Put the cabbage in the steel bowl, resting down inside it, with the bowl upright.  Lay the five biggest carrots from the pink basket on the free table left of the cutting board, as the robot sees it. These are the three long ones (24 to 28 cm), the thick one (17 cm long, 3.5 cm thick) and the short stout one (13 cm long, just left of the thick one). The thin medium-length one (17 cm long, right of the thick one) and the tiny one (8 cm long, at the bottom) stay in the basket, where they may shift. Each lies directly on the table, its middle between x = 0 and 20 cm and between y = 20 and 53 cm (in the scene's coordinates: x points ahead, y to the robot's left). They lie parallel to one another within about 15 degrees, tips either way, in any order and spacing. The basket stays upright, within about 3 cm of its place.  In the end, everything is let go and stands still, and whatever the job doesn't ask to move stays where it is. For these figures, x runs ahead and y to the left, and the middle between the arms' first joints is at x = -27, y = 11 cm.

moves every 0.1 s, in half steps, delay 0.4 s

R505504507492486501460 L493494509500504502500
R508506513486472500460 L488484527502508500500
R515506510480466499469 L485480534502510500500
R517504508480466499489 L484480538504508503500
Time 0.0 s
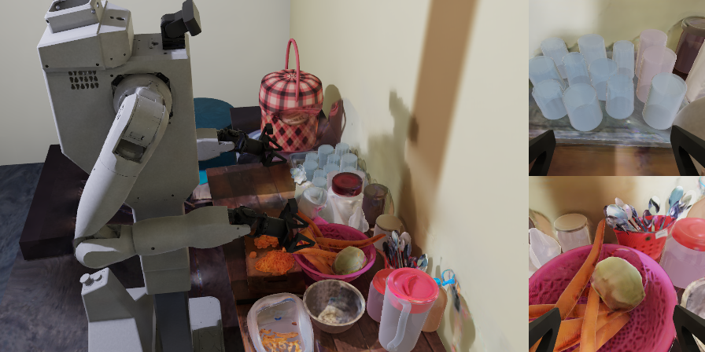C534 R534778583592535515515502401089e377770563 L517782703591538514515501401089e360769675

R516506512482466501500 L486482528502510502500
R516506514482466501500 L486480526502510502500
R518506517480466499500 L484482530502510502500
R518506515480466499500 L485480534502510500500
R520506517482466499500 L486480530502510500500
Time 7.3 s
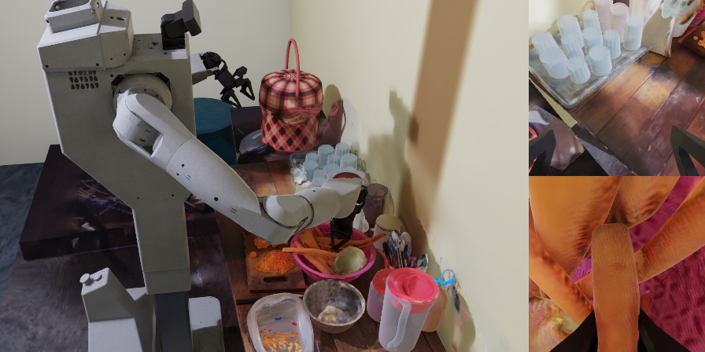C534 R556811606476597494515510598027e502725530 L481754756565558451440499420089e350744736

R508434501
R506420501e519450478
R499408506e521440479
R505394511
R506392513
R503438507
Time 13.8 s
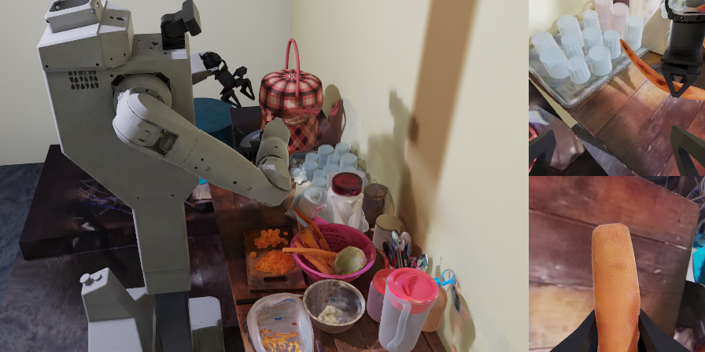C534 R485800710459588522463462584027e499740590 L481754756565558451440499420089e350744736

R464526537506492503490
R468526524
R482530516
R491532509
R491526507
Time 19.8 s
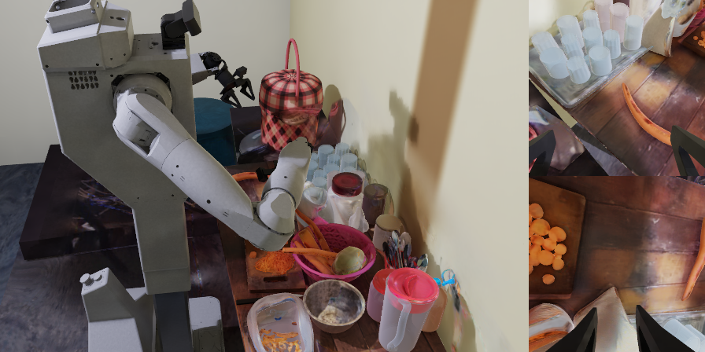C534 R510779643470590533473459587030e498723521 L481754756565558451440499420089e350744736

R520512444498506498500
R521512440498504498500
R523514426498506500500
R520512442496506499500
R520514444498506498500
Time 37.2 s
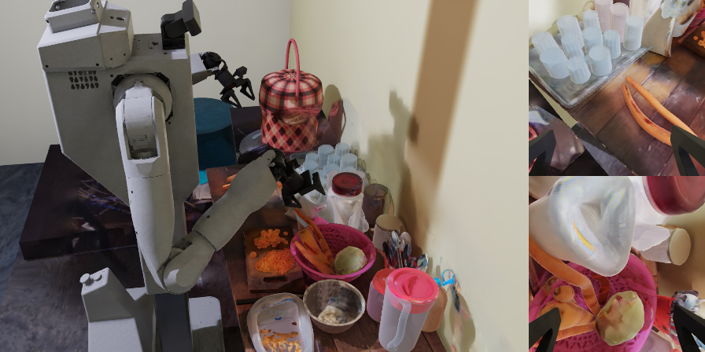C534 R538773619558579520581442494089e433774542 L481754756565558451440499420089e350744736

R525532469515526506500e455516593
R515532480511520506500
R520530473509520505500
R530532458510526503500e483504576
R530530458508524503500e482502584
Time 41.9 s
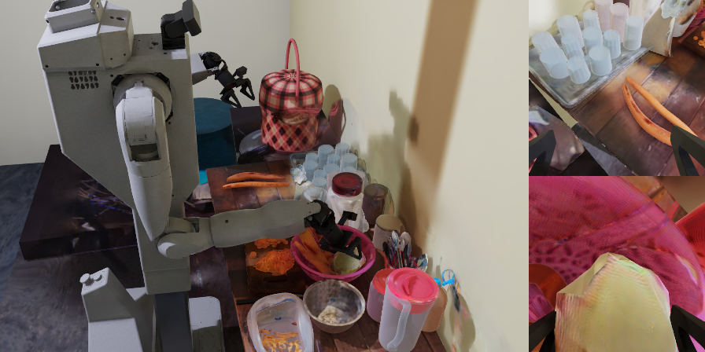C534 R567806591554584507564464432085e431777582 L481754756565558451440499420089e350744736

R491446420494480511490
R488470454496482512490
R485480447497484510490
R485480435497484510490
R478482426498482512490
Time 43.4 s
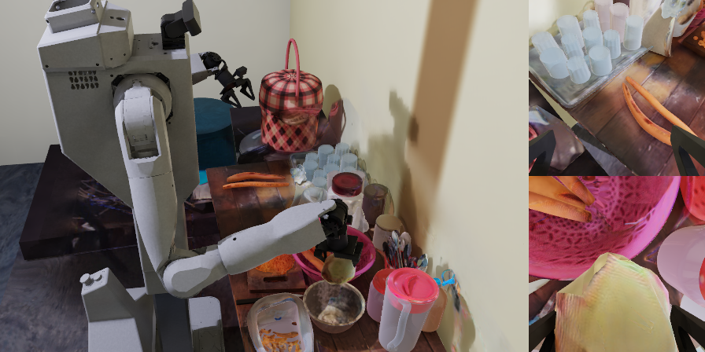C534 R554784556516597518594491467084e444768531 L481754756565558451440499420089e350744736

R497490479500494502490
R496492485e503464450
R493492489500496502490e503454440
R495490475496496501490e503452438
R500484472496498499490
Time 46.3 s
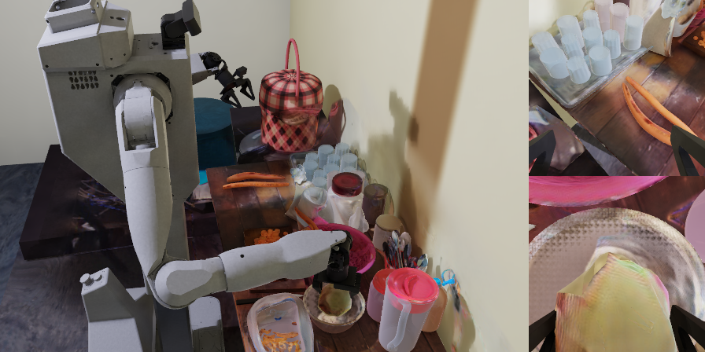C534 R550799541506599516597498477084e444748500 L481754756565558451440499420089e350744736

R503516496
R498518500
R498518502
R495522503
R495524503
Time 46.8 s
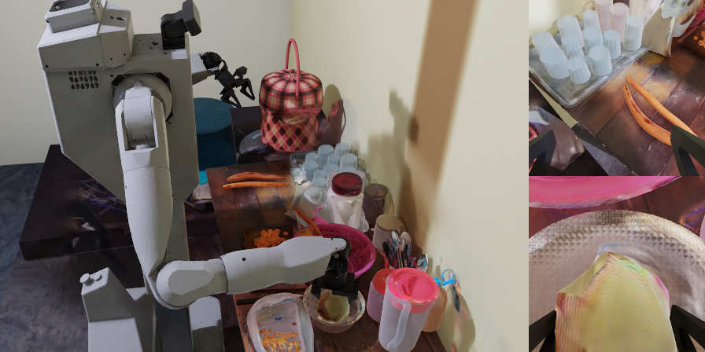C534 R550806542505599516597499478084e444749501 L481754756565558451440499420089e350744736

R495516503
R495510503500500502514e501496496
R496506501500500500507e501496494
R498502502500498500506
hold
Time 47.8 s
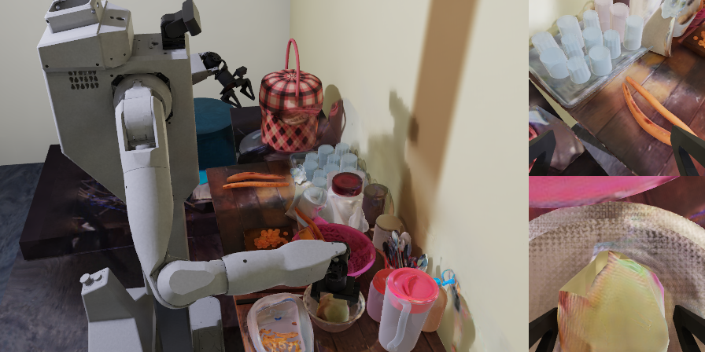C534 R550810542505598517598498478089e444749501 L481754756565558451440499420089e350744736

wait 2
R499454492
R496406483
R497402518503492496460
R502424555503486490460
R488466583505486495474e512492498
R475490589504490499494e510500503
R477496574502494498500
R492490545
R492490545505486493500
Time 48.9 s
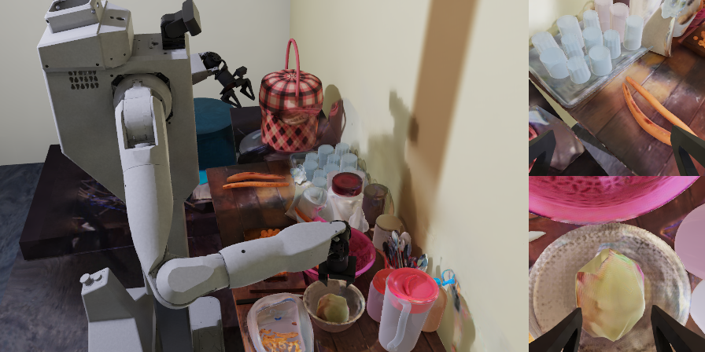C534 R550792547508598519599495484050e445744496 L481754756565558451440499420089e350744736

R487492561510472489500
R477494574512466488500
R475496575514466488500e497506504
R475494575512466488500e501504504
R474496571510466489500
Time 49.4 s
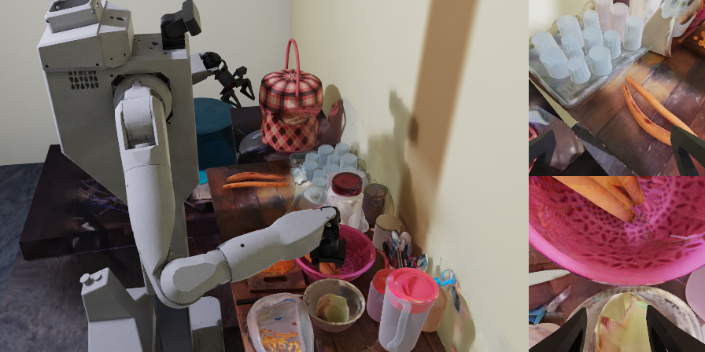C534 R545791562508597523600493494047e446745498 L481754756565558451440499420089e350744736

R485492548507478493500
R487492549507480493500
R486492559509476491500
R483492560509478491500
R485494550507484493500
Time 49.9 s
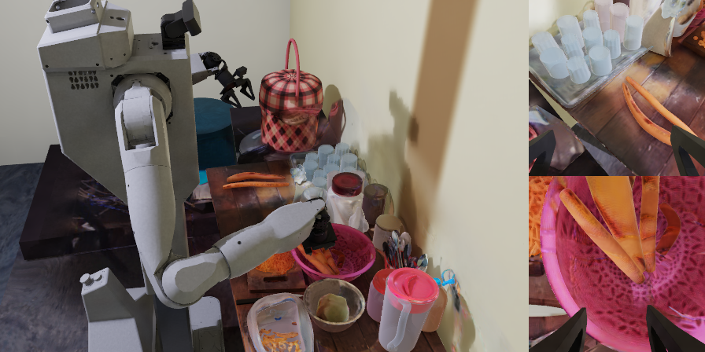C534 R539791580508594534596483523047e446747500 L481754756565558451440499420089e350744736

R490494539505486493500
R493494533503488494500
R494494527503492496500
R495494523503492496500
R495496520503494496500
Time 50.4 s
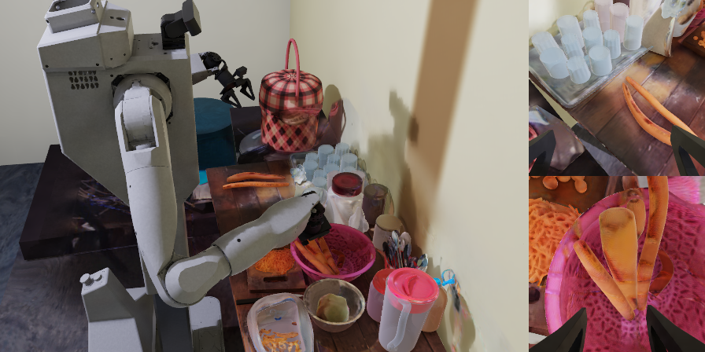C534 R535790592508591541590476537047e446750503 L481754756565558451440499420089e350744736

R497496518503494496500
R495496518503494496500
R497496518503494496500
R498496516
R499498510
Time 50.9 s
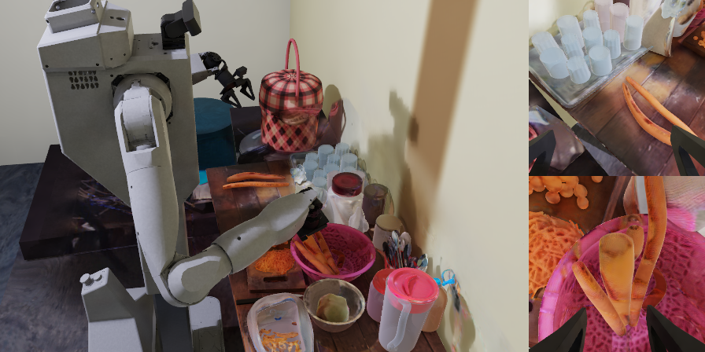C534 R534789597507590544586472543047e447751504 L481754756565558451440499420089e350744736

R499498506
hold
hold
hold
R498518514
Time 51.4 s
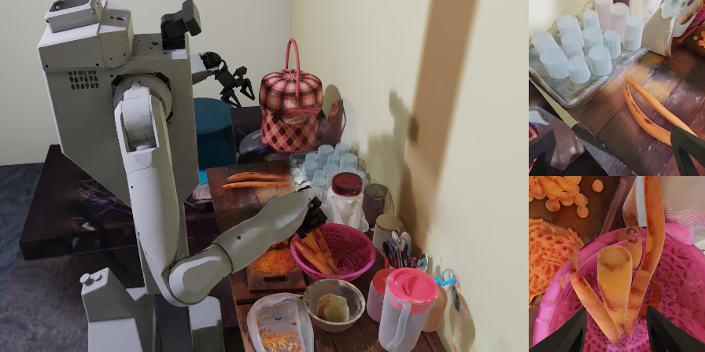C534 R533789600507589545584471545047e447752505 L481754756565558451440499420089e350744736

R497536524502500498500
R492544529504502501500
R492544525
R495538518
R496534516
R502528514
R504528513
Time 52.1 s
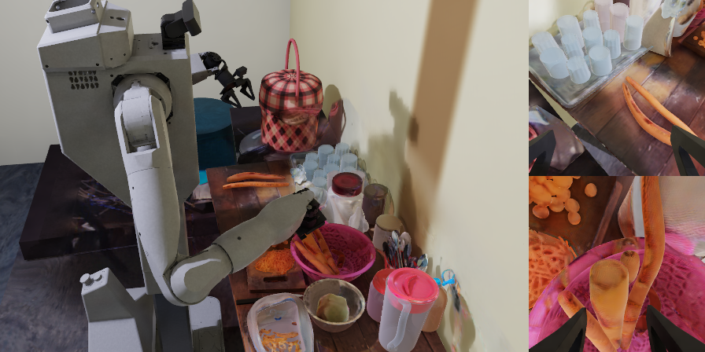C534 R533794604509588546584468544047e447754508 L481754756565558451440499420089e350744736

R501518508
R499508504
R500502498500500498460
R500500498500500498460
R500502498500500500468
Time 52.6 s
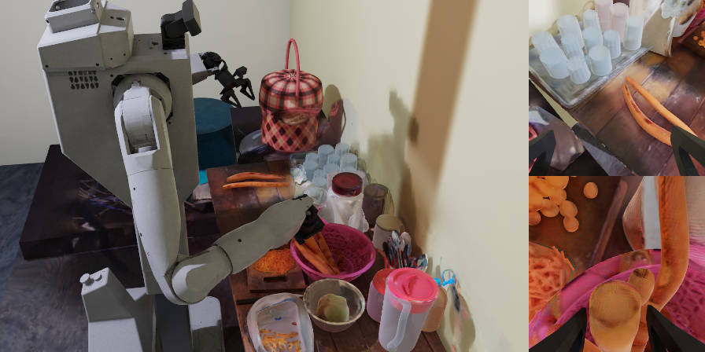C534 R533802608508588546584469544047e446757512 L481754756565558451440499420089e350744736

R500500498500500500469
R500500498500500500469
hold
R497480506
R497460510
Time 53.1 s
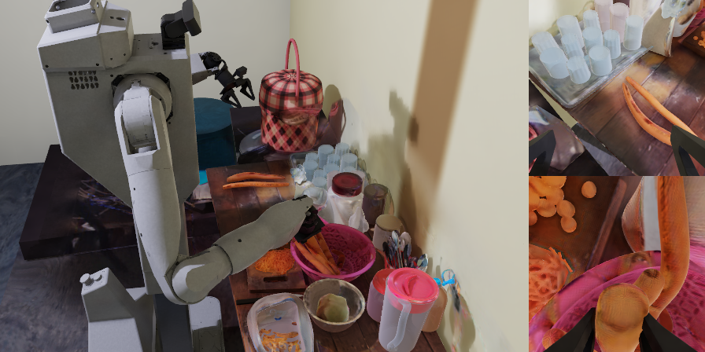C534 R533803608509588546584468544032e446757513 L481754756565558451440499420089e350744736

R496440516
R500430516
R501410518
R499398520
R497390520
R501388520
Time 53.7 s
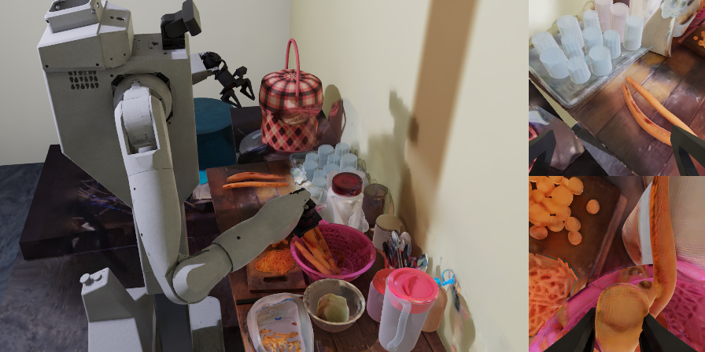C534 R530796611508588546584469545032e447757513 L481754756565558451440499420089e350744736

R503430510
R505472505
R504498499
hold
hold
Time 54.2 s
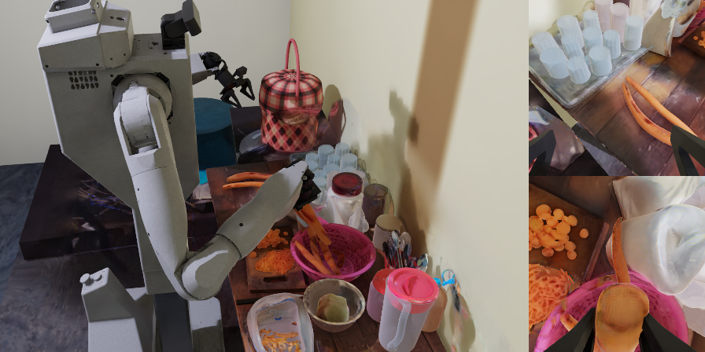C534 R529773616508588547584469545032e454755513 L481754756565558451440499420089e350744736

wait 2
R477502519496494497490
R454504540493488493490
R442502550493484491490
R446496551495484491490
R453494550493486489490e523496509
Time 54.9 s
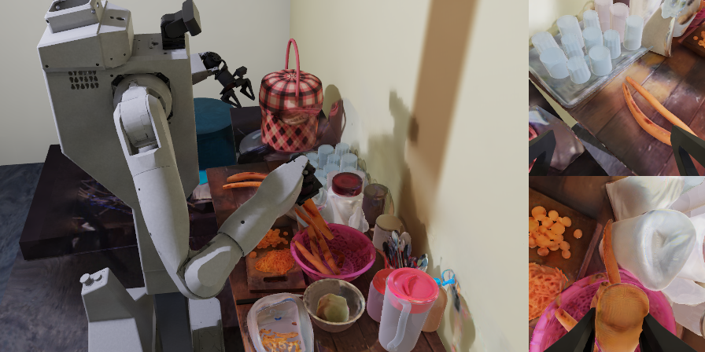C534 R530770616509588547583467545032e456754514 L481754756565558451440499420089e350744736

R453494550493486489490e529494510
R451492548493484489490
R457492544492486489490
R453494550493484491490
R447496557495482491490
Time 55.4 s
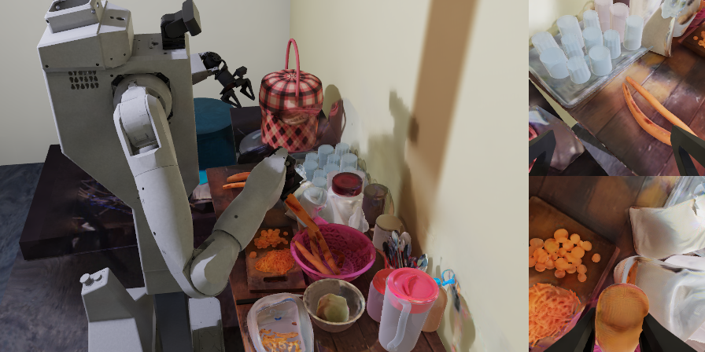C534 R514774627508591541575467558032e457756516 L481754756565558451440499420089e350744736

R452496554493484489490e540496530
R454496552493484489490e548492531
R460494551492482485490
R464494553492482483490
R454500556492480489490
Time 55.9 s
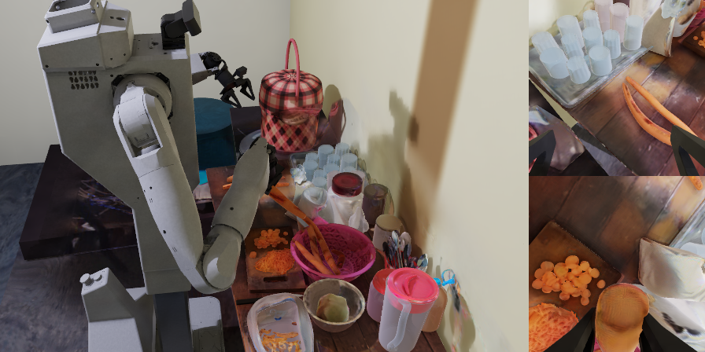C534 R501776639510593535563467570032e461757522 L481754756565558451440499420089e350744736

R451504558492478489490e553494554
R459506559490478484490e561486557
R479500548492482485490
R479502551494484487490
R474514555494484487490e540492560
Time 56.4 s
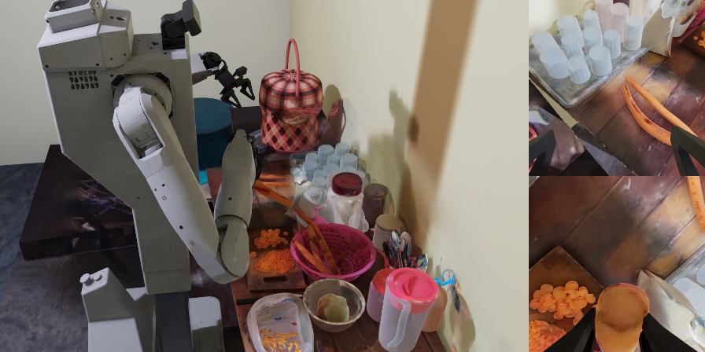C534 R487778650513595529548469582032e470758532 L481754756565558451440499420089e350744736

R458526553491482493490e542488562
R478526555493482489490
R498530556494482485490
R493538550492480487490e528490559
R496546542490480488490e529486553
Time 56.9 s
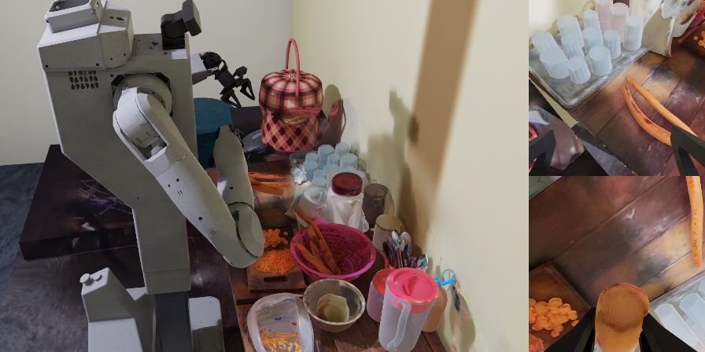C534 R477784662517596522530473592032e479756545 L481754756565558451440499420089e350744736

R515548538490478484490
R525540536492482487490
R518548529492482489490
R510556526492482489490
R509552521492484489490e480518523
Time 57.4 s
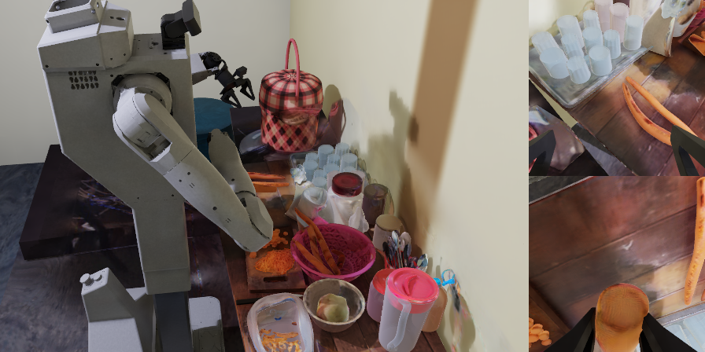C534 R473795672523596518512479597032e485755557 L481754756565558451440499420089e350744736

R510542516495492493490e470526512
R504534513
R493534505
R497526506
R501518506e466524497
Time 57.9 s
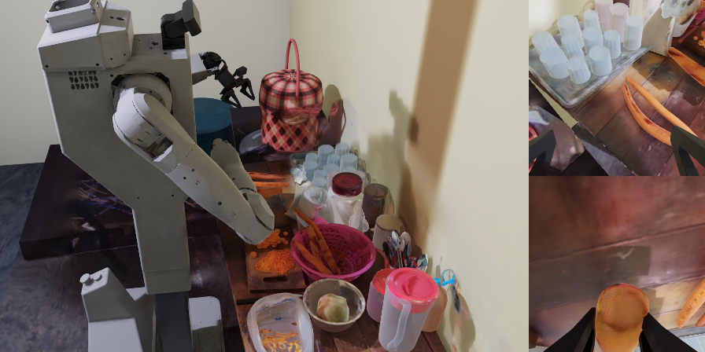C534 R478808678530594514495487599032e485755564 L481754756565558451440499420089e350744736

R501512508e462526497
R493516503
R490520501
R501514504
R505510505e476514499
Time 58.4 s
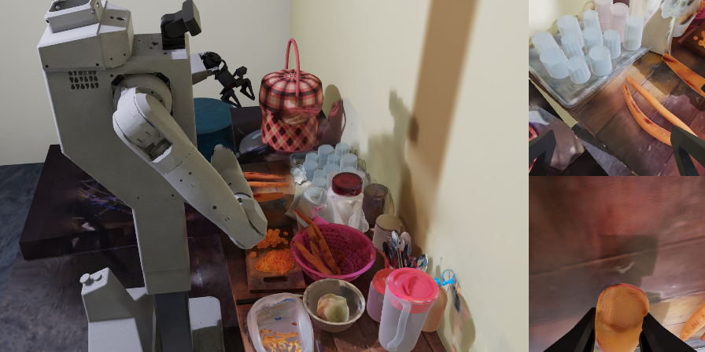C534 R479815679531594514495487599032e480759564 L481754756565558451440499420089e350744736

R503502507502498498520e478514499
R497500504502500500520
R492502499500498500518
hold
hold
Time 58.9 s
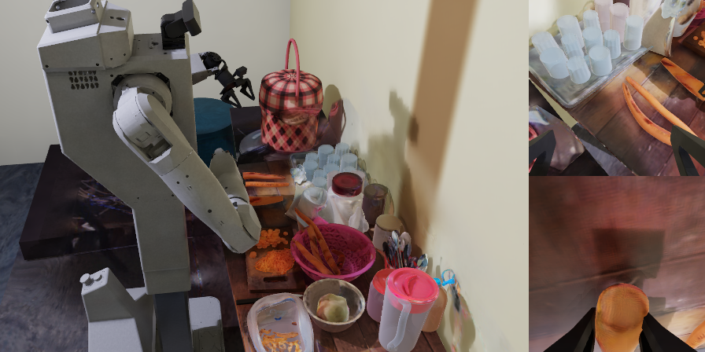C534 R479819679531594514495487599032e475762564 L481754756565558451440499420089e350744736

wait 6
R489458492
R478414483
R503406462507508511481
R543420441511518520481
R575438416511526522491
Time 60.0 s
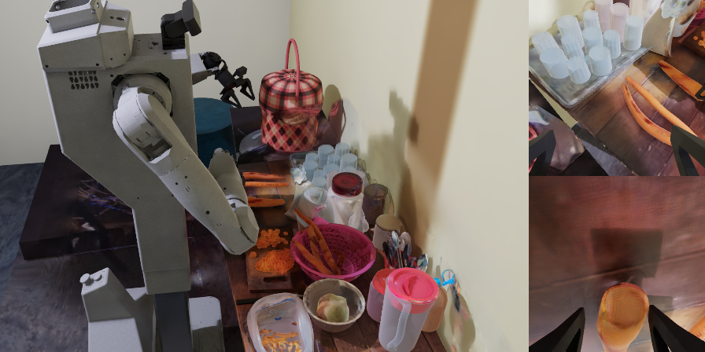C534 R478818679530594515494486599050e474763563 L481754756565558451440499420089e350744736

R567448411511524524500
R557448413510522526500
R558446415510522526500e512458405
R551458426509518521500e512458417
R548468434508516517500
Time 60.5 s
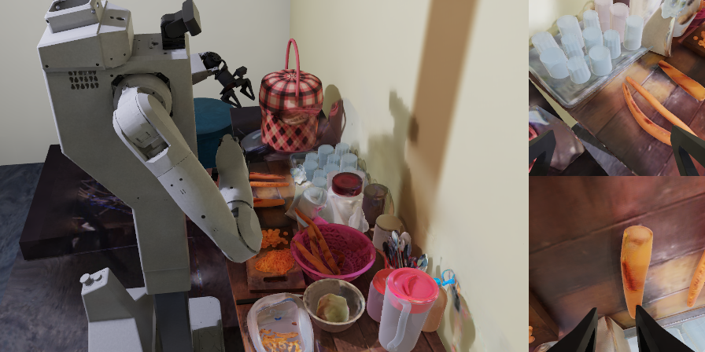C534 R483797668519596520507479597030e477759550 L481754756565558451440499420089e350744736

R546466444508516515500
R527480465505510509500
R527488463505508511500
R531488456508512517500e499472451
R552482445508516517500e496466443
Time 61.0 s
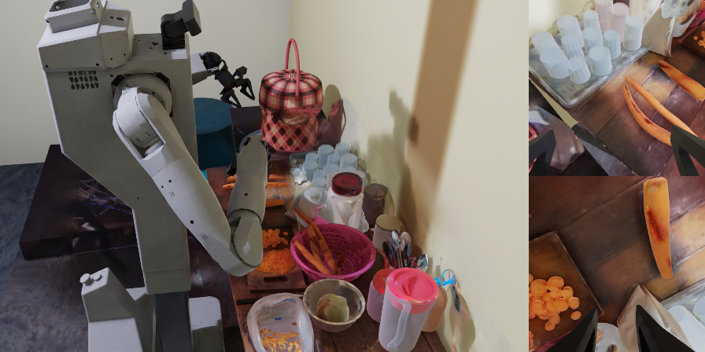C534 R495785650503596527528473592030e478751530 L481754756565558451440499420089e350744736

R541494451501512510500
R544496462505512509500
R540500461508512517500
R554500447507516519500
R543506456503512510500
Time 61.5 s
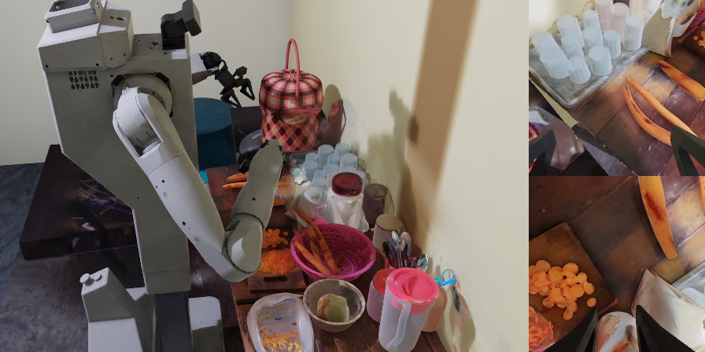C534 R503781640494594533540472587030e477746519 L481754756565558451440499420089e350744736

R534512460504512513500
R538514461509514520500
R546516458508516517500
R553522451506518517500
R553524455509516521500
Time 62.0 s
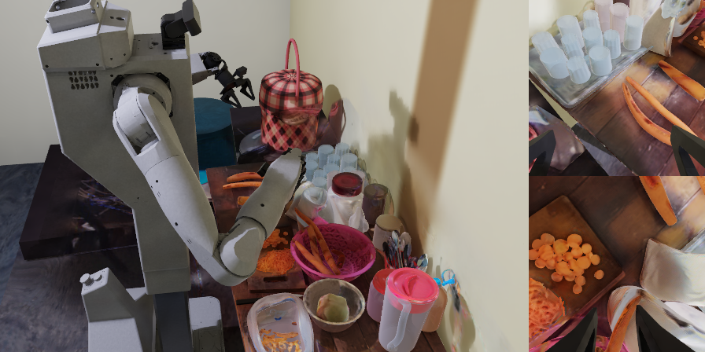C534 R514779631488591540551471581030e475741512 L481754756565558451440499420089e350744736

R548524458509516520500
R550530459508516517500
R550532461509516520500
R552536461507516519500
R552538463508516517500
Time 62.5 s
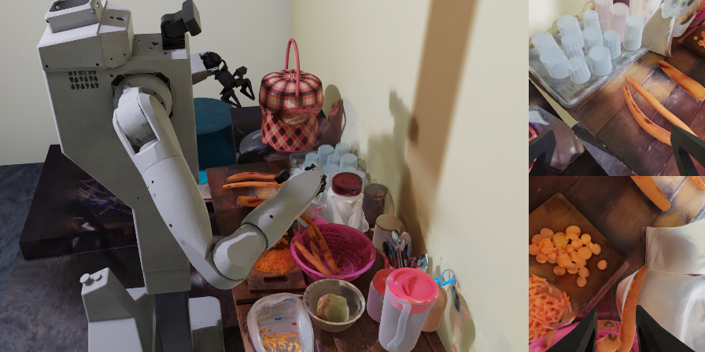C534 R525783622478584550565474572030e472741509 L481754756565558451440499420089e350744736

R551538467510516518500
R546538472510514518500
R531528480506510513500
R524522485505508511500
R524518489505506509500
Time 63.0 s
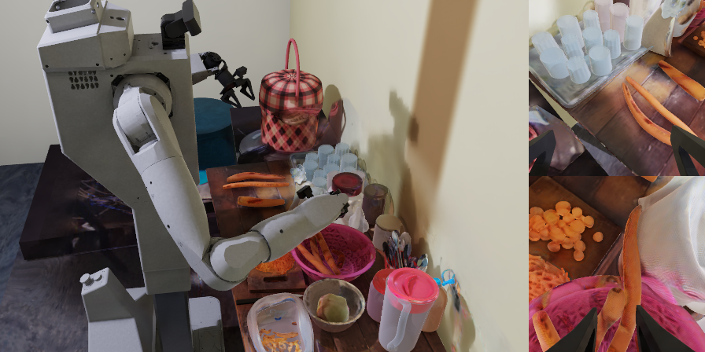C534 R538791612473576559577480560030e471741508 L481754756565558451440499420089e350744736

R526518488505506509500
R521514491503506507500
R519510493503506505500
R515506494503504505500
R515506496503504505500
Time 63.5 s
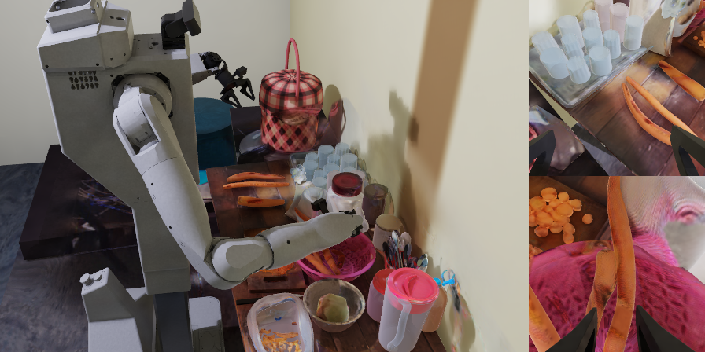C534 R545798607470570565583486553030e472743512 L481754756565558451440499420089e350744736

R513506496503504505500
R515504496
R515502496502504502500
R512498498
R506496501
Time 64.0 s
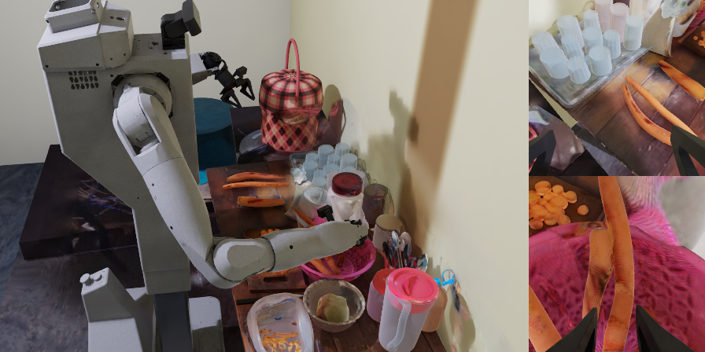C534 R548802605470568567586489550030e473745514 L481754756565558451440499420089e350744736

R504496501
R506494503
R504494503
R504496501
R504496501
